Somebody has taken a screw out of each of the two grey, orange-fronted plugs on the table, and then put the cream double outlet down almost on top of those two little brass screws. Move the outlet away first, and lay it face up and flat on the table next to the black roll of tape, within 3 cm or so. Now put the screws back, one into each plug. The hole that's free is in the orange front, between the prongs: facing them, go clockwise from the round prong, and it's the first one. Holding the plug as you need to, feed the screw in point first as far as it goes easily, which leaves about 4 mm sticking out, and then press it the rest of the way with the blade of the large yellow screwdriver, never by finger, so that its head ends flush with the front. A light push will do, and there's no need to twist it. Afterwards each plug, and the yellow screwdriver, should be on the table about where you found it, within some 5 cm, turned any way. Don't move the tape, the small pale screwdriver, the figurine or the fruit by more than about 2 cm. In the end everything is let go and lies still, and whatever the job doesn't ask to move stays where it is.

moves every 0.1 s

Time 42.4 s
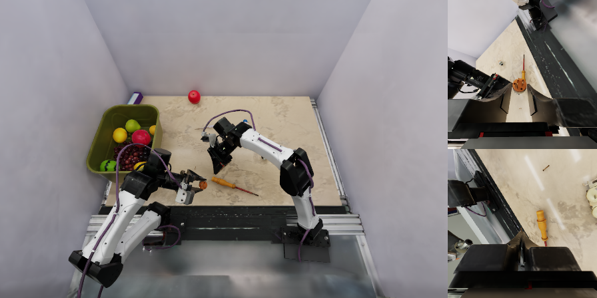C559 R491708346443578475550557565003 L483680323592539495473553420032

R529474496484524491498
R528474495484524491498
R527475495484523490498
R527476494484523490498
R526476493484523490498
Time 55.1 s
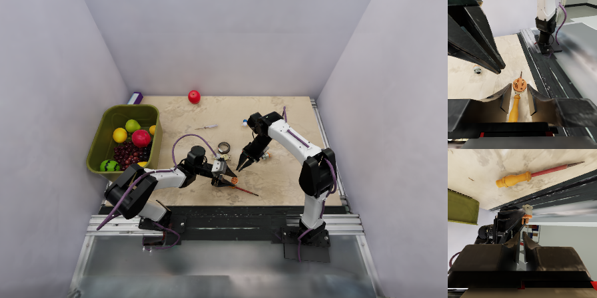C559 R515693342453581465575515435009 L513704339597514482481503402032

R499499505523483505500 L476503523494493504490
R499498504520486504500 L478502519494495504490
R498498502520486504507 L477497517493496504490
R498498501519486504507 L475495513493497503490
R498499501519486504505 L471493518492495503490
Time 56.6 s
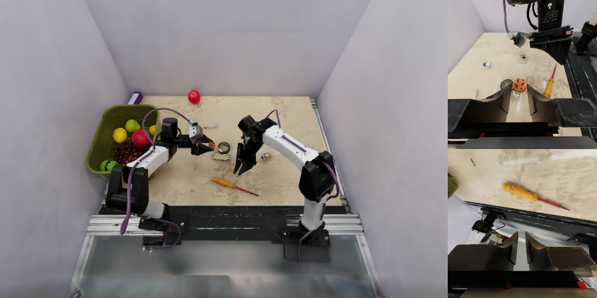C559 R514701342459589480591537482019 L487691376597516516516505401032

R498499504517488504500 L480507510488497500490
R497500504519486504500 L475504518488495499490
R497498504516489504500 L479505512489496499490
R497497505517489504506 L480505512489496499490
R496497506518488505506 L480506512489496498490
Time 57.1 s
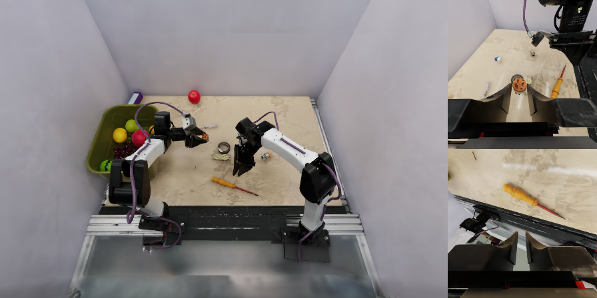C559 R513704342460590484592540498022 L479689387595517525525504403032

R497499505519487504500 L476505520489494498490
R496497505517489504500 L480506513489496498490
R496496506517489505500 L481507513489496498490
R496497507518488505500 L481507514488495498490
R496498506519487505500 L476506521488493498490
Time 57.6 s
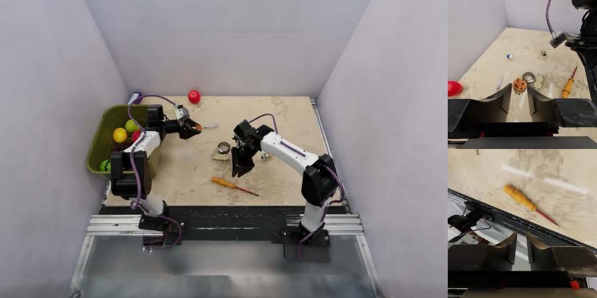C559 R513707341460591489590541513024 L472688397593517533533505406032

R495496506517489505500 L480508514488494498490
R493497507519486505505 L488511503488497497490
R493499508522484506505 L497513492488499497490
R493502508525480506506 L500513490488500498490
R492502508527479506500 L500513490489500498490
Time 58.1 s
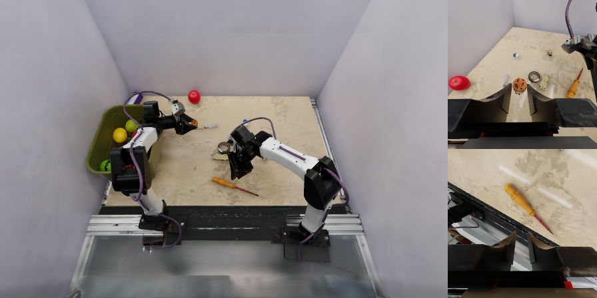C559 R513711340460591495585539536030 L466687403591517538538503408032

R490500511528478507505 L500513490489500498490
R489500513529478507500 L500512490490500498490
R489500513529478508505 L500511491491500498490
R488500513529477508500 L500509493494501499490
R487499514529477508505 L500507494496501499490
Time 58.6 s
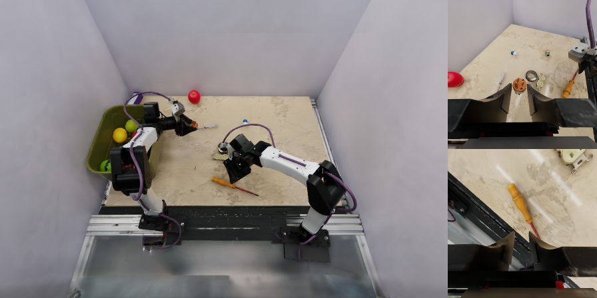C559 R512717340457590504570531564036 L466689402591519537539496408032

R486497515530477508500 L500505495
R486497515530478509505 L501503497
R486496514530478509500 L501500498
R485496515529478509500 L501499499
R484495516528479509500 L501498500
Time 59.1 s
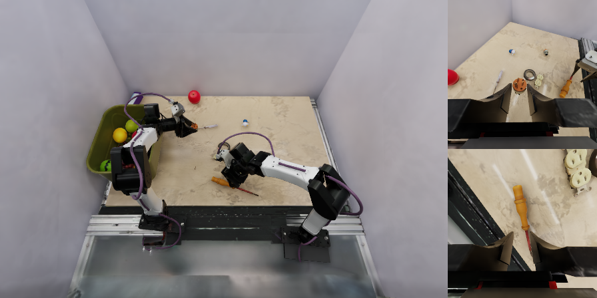C559 R511723341452587511549516586041 L466690401591519536538493408032

R485492515523485509500
R487491514519489508500
R488490513516493508500
R489490512514495508500
R490493510512496507500
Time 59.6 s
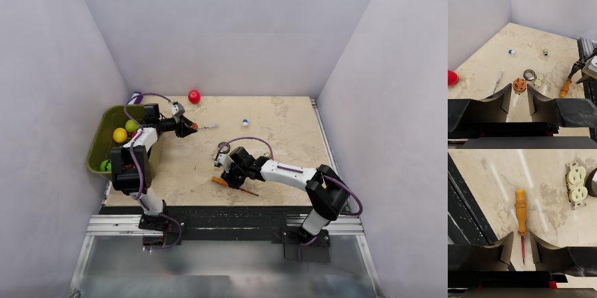C559 R510727343448584514537507592041 L466690401591519536538493408032

R491494510511496507500
R490493510511497507500
R491492509510497506500
R492491508509498506500
R492490508508499506500
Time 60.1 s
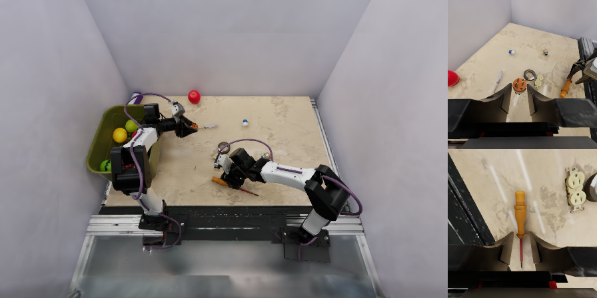C559 R509728344446583516534504594041 L466690401591518536538494408032

R493490507507499506500
R494490507507500505500
R494490507507500505500
R494489506506500505500
R494489506505500504500
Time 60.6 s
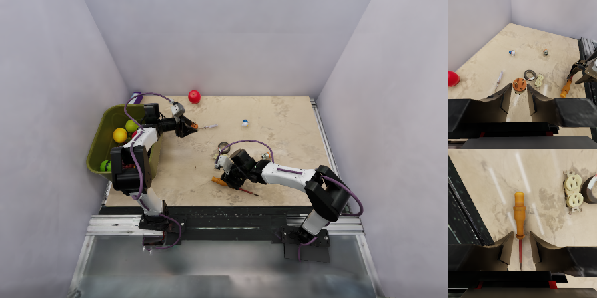C559 R508727344444581518534502594041 L466690401591518536538494408032

R495490505504500504500
R497495503
hold
R501502499
R502503498
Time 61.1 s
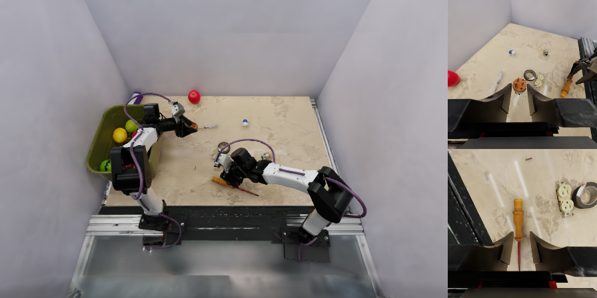C559 R507725346441578521534500594041 L466690401591518536538494408032

R502503498
R501502499
R501502499
hold
R498507496
R495513493
R495513493
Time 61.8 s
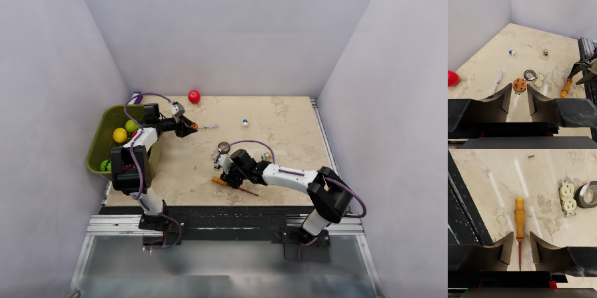C559 R507726344442578521533500594041 L466690401591518536538494408032

R496516496
R497517501
R499520502498502499500
R499518501498502499500
R500517501498502499500
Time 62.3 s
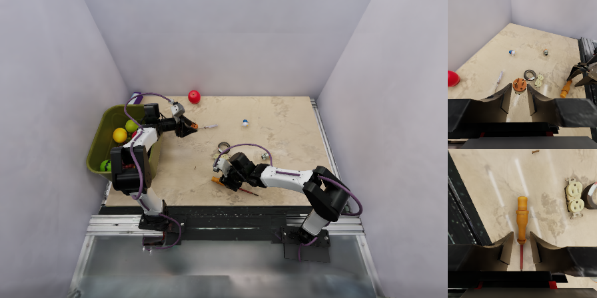C559 R506730344442579521532499595041 L466690401591518536538494408032

R499515501
R499516501
R499518501498502499500
R500517500498502499500
R500514501
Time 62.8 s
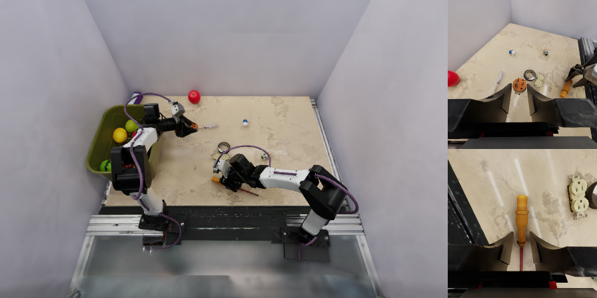C559 R506732344442579521532499595041 L466690401591518536538494408032

R500511501
R499509501
R500509500
R500509500498502499500
R500508499
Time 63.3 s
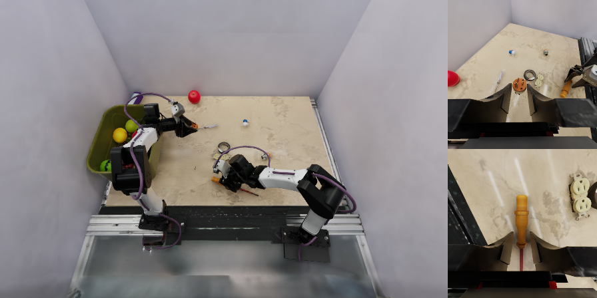C559 R506734344442579521533499594041 L466690401591518536538494408032

R500505499
hold
hold
hold
hold
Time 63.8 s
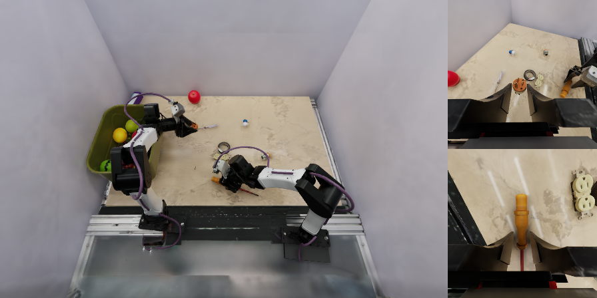C559 R506735344443579521534500594041 L466690401591518536538494408032

hold
R500500500500500500460
R501500500500500500460
R501500500500500500471
R500500500500499500483
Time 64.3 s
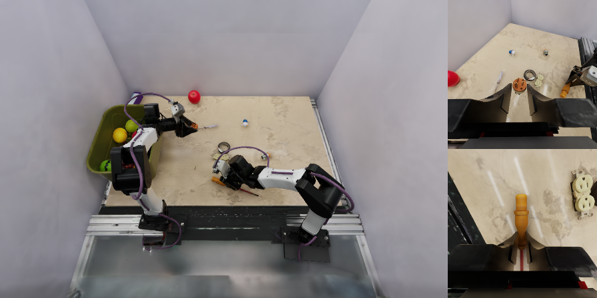C559 R506735344443579521534500594019 L466690401591518536538494408032

R500500500499499500483
R500500500500499500483
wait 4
R497478502504499505490
R493456505508499510490
R491438507511500514490
R488422509514500518490
R485420515516501521490
R484427519515502522490
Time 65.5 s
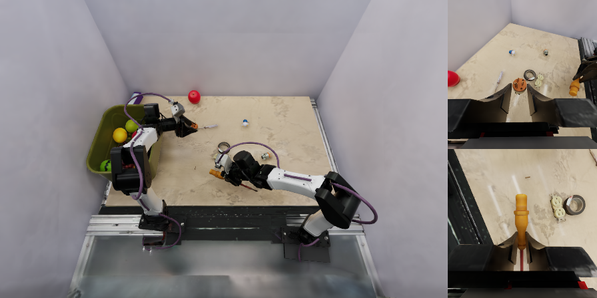C559 R503718346432568529535494594019 L466690401591518536538494408032

R480432528515504524490
R476431536516505527490
R474425543517507530490
R477433535515506526490
R475427537516506527490
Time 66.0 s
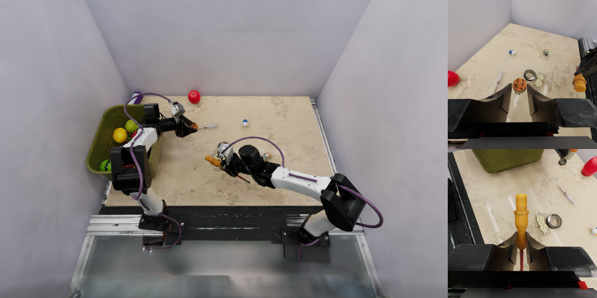C559 R497705355422548540541490591019 L466690401591518536538494408032

R473423539517506529490
R477432535515506525490
R477428539516507527490
R478426540516507528490
R483434534514507524490
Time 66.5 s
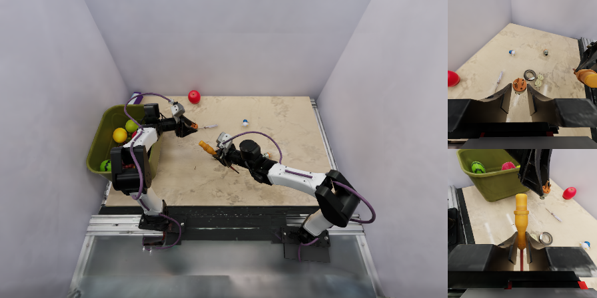C559 R490693363417529547546490588019 L466690401591518536538494408032

R483426538516508527490
R483421539517508528490
R486429534515508525490
R487425538516509527490
R489421538517510529490
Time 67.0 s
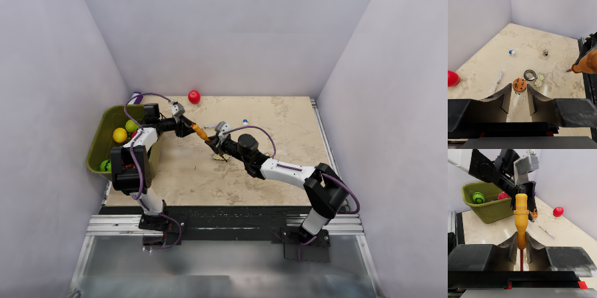C559 R482681373415506553552490585019 L466690401591518536538494408032

R492429533515509525490
R493424535516509527490
R494421535517510529490
R497428530515509526490
R497426532515509528490
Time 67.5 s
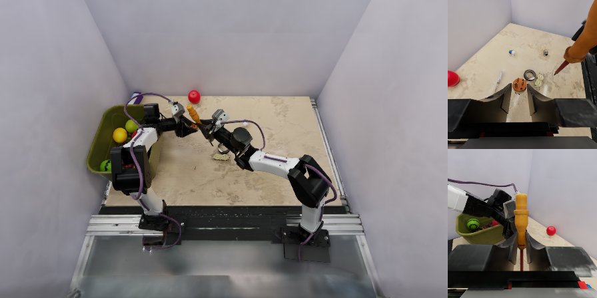C559 R473665386421479558560492579019 L466690401591518536538494408032

R498425532515509528490
R500430527514508525490
R500428529514509527490
R503435526513509526490
R500430530515509529490
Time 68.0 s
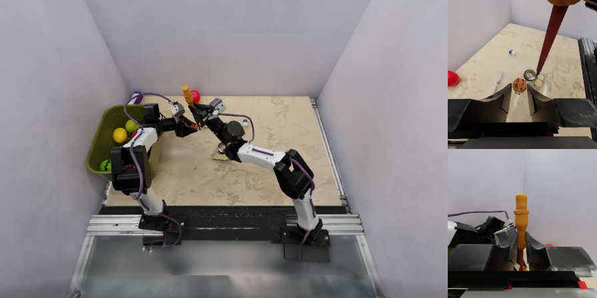C559 R466649398433454558567496574019 L466690401591518536538494408032

R504450523512508525490
R507468515509506520490
R511479506505504514490
R512480501504503512490
R513478499504503511490
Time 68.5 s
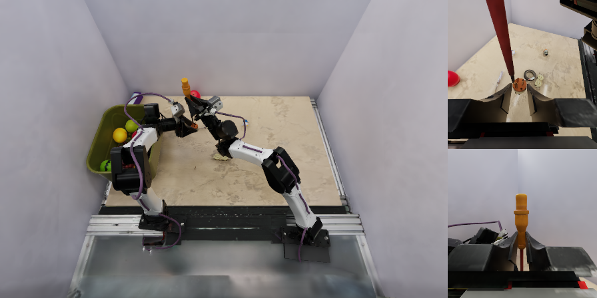C559 R464647403441444558570500571019 L466690401591518536538494408032

R513478497504502510490
R511483498504502509490
R509489499503502508490
R508494499502501507490
R508494500501501506490
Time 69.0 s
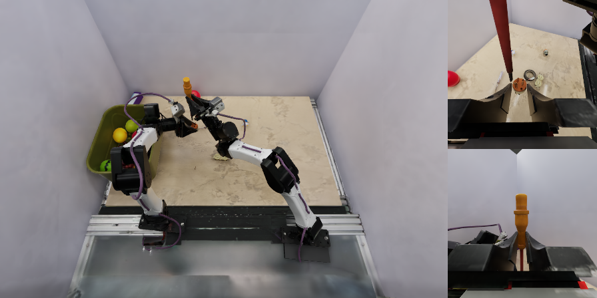C559 R464646403444440557571501571019 L466690401591518536538494408032

R508492499501501506490
R508490499501501506490
R508489499501501506490
R507490500501501505490
R507491500501501505490
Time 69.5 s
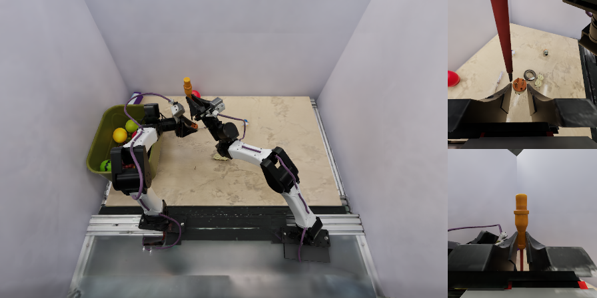C559 R465645403445439557571501571019 L466690401591518536538494408032

R506492500500501505490
R505493500500501504490
R504495501
R502497500
hold
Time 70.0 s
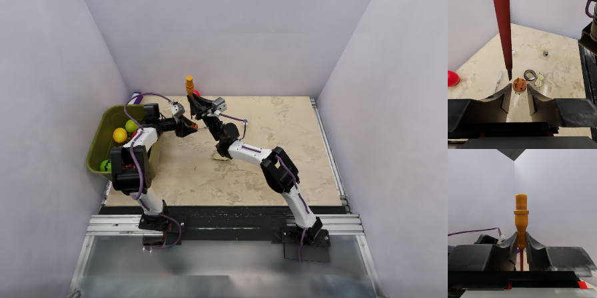C559 R466644403448437557571504570019 L466690401591518536538494408032

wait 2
R501503501500500498490
R501507502499501498490
R502510503498501497490
R502512503498501497490
R502512503498501497490
R502510503498501497490
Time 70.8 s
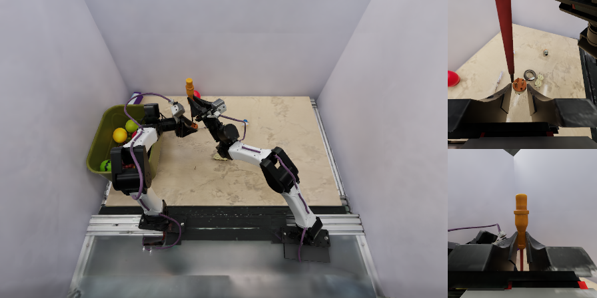C559 R466647403447439559572504570019 L466690401591518536538494408032

R501509502499501497490
R501508502
R502505502
R502504502
R502503502
R502503502
R502503502
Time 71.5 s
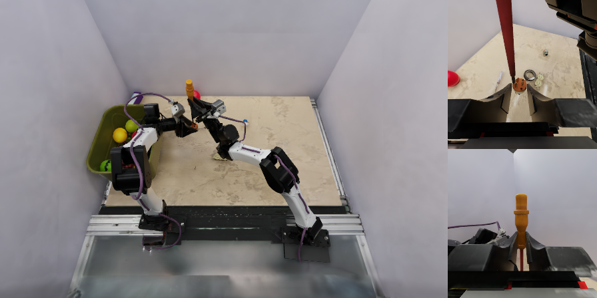C559 R466649403446440559572504570019 L466690401591518536538494408032

R502502502
R502501501
hold
hold
R500498499
